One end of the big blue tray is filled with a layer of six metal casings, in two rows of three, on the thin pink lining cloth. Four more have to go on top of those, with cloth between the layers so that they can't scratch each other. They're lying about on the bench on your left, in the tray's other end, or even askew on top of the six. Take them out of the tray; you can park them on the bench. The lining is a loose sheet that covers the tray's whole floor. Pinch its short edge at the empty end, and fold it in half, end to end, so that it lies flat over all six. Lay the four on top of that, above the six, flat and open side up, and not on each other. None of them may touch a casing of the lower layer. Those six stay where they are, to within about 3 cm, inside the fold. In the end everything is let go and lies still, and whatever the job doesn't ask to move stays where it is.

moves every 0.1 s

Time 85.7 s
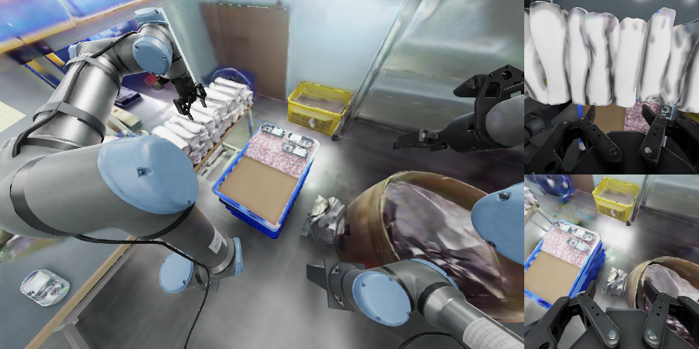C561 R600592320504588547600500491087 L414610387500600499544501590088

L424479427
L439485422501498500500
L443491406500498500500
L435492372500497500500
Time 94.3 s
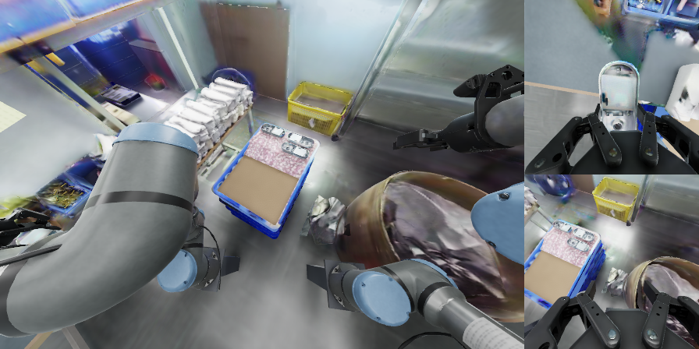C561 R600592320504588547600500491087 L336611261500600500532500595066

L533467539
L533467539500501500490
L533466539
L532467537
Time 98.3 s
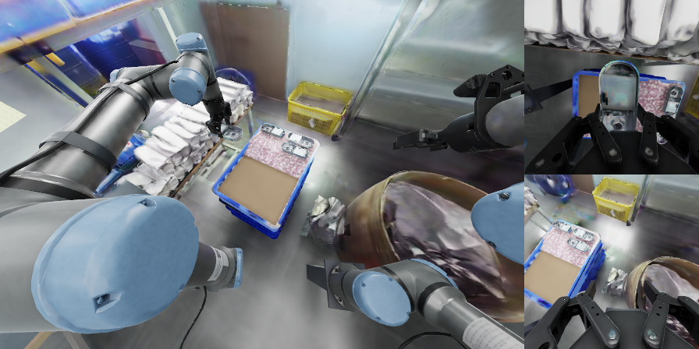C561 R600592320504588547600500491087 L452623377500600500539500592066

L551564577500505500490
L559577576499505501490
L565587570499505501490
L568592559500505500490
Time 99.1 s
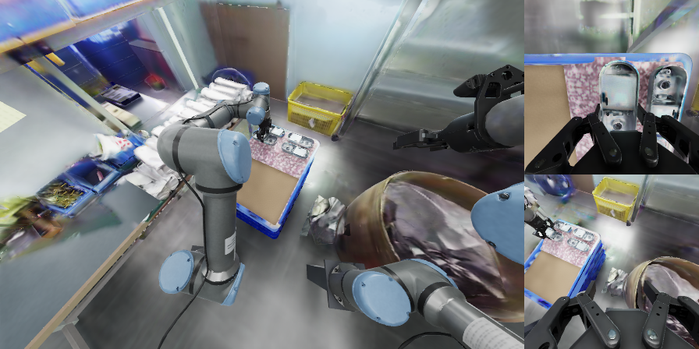C561 R600592320504588547600500491087 L494680417500600500549500587066

L513519505
L503505501
hold
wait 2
L500505500
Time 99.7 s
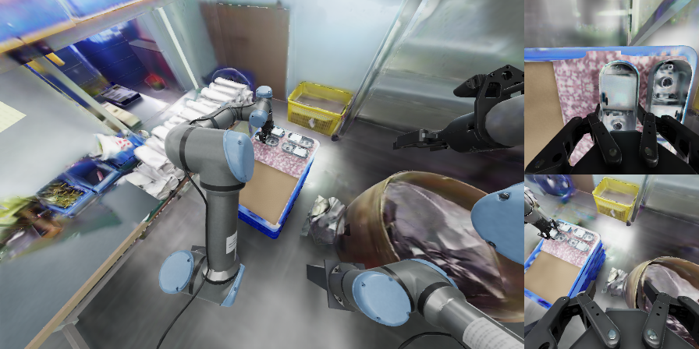C561 R600592320504588547600500491087 L495683418500600500549500587066

L500508500
L500507499499500500514
L500504499499500500513
L500503498499500500513
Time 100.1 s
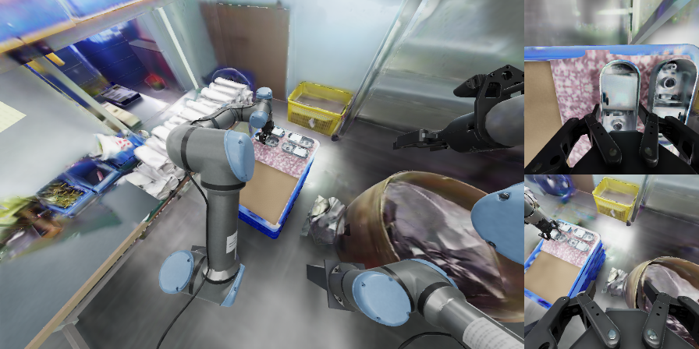C561 R600592320504588547600500491087 L496685418500600500549500587076

L500501500500500500505
L500488500
L500475500
L492459492502503500500
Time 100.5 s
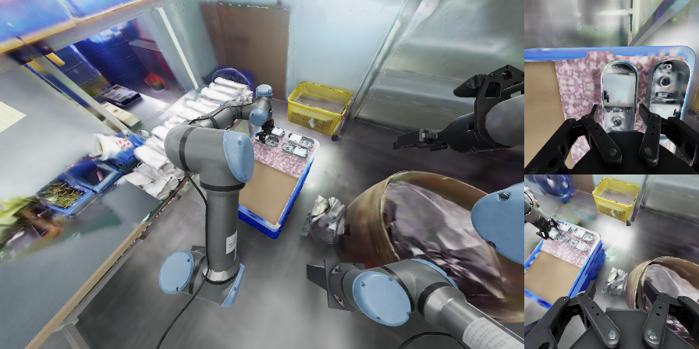C561 R600592320504588547600500491087 L495680417500600500549500587079

L484452485503506500500
L471453473505511500500
L466458468506513500500
L462461464507515500500
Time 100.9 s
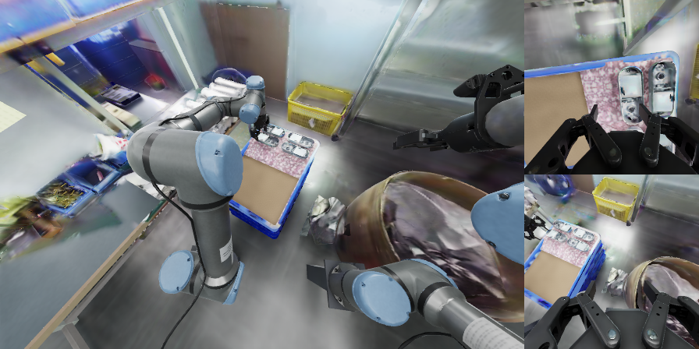C561 R600592320504588547600500491087 L486664407501600506561495579079

L462460465506515501500
L462461465506515501500
L462461465507514501500
L463462465507514501505
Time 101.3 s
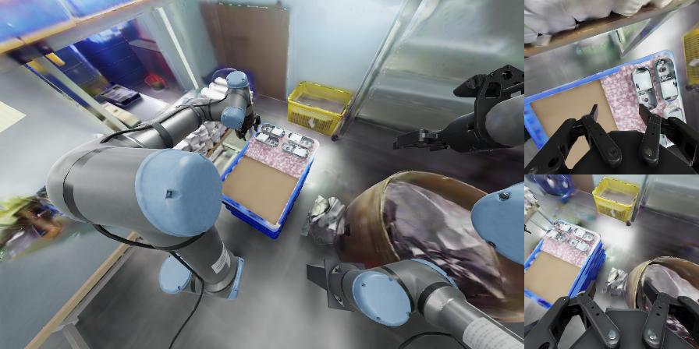C561 R600592320504588547600500491087 L472649394501599514575490566079

L463461464507514502505
L463462464506514502506
L462461464507514502500
L462462464507514503500
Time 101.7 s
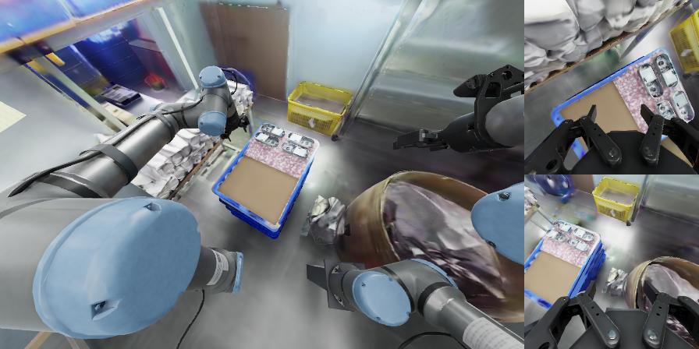C561 R600592320504588547600500491087 L459635381502598522586487550084

L463462464507515503500
L463462464506514503500
L463462464506514503500
L463463463506514504500
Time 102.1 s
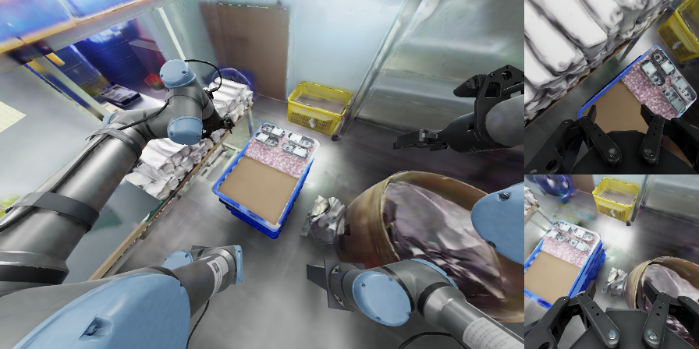C561 R600592320504588547600500491087 L446621367502596529594488532084

L463463464507514504500
L463463464507514504500
L463463464507513505500
L463463463507513505500
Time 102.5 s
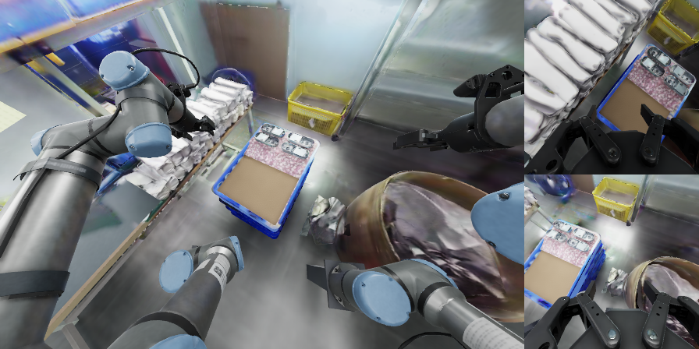C561 R600592320504588547600500491087 L432607354503593537599491514084

L463463463507513505500
L464464464506513505500
L465464465506513506500
L471469472505511505500
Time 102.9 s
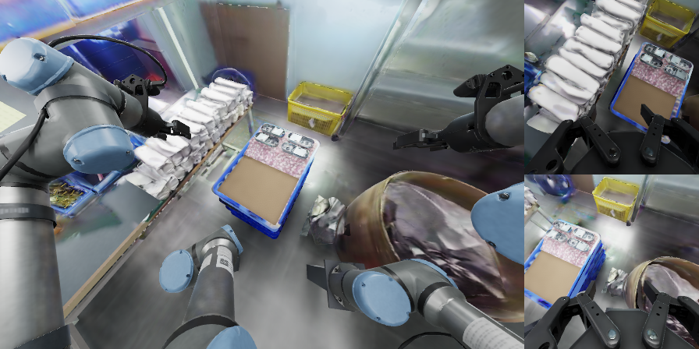C561 R600592320504588547600500491087 L419594341503590544600498497084

L477476478505508504500
L489488489502504502500
L496495495
hold
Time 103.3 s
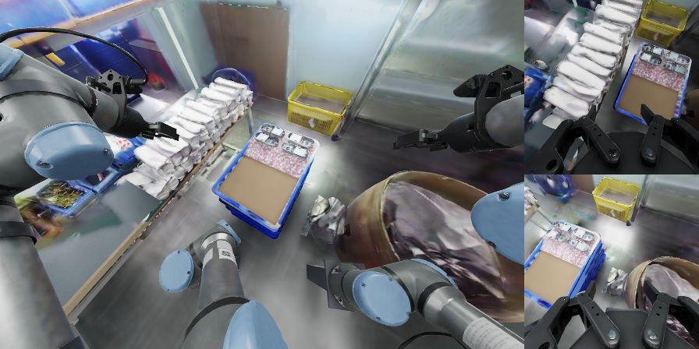C561 R600592320504588547600500491087 L415590337504589546600501491084

hold
hold
hold
hold
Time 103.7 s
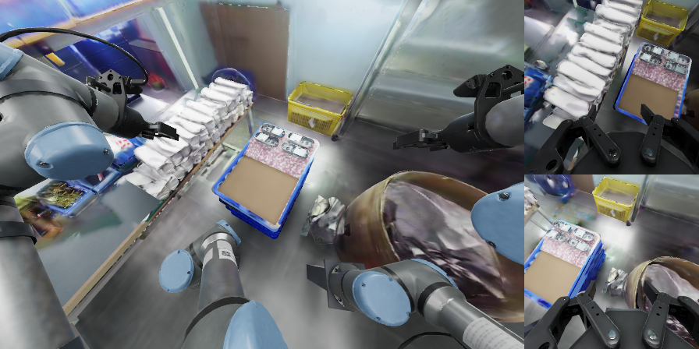C561 R600592320504588547600500491087 L415590337504589546600501491084

hold
hold
hold
hold
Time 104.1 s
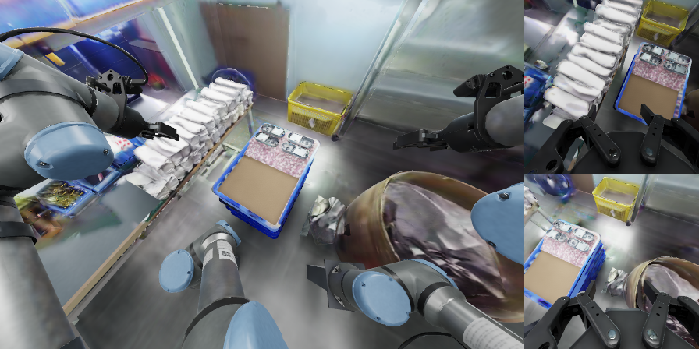C561 R600592320504588547600500491087 L415590337503589546600501491084

hold
hold
hold
hold
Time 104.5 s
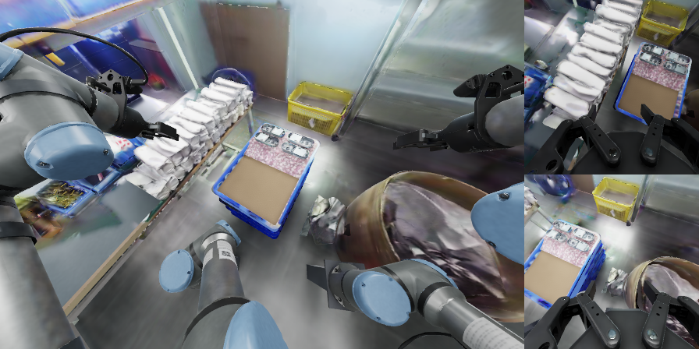C561 R600592320504588547600500491087 L415590337503589546600501491084

done
